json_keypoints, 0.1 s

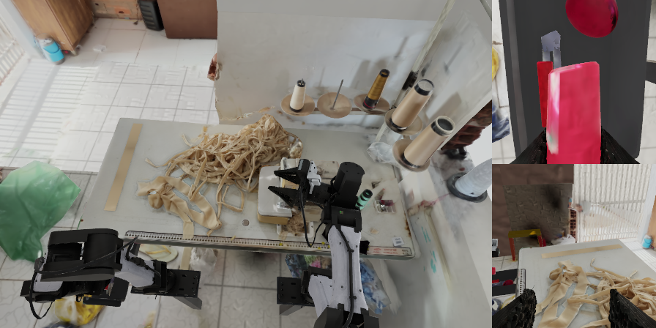R 229 -89 316, 25 97 -5, 97 -26 -1, 48. L -7 439 -3, 24 -11 -97, -1 -99 11, 28. Camera -136 -28 1000, 52 3 -86, 7 -100 1
{"right": {"points": [198.5, -204.5, 321.9, 196.1, -79.9, 316.2, 262.0, -97.4, 315.3]}, "left": {"points": [-35.4, 452.2, 113.1, -7.2, 415.5, -0.2, -7.0, 463.4, -5.4]}}

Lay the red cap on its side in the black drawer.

{"right": {"points": [198.5, -204.4, 321.8, 195.3, -79.6, 316.1, 262.7, -97.4, 315.3]}, "left": {"points": [-35.2, 442.4, 102.9, -4.3, 404.7, -8.3, -4.0, 442.0, -14.5]}}
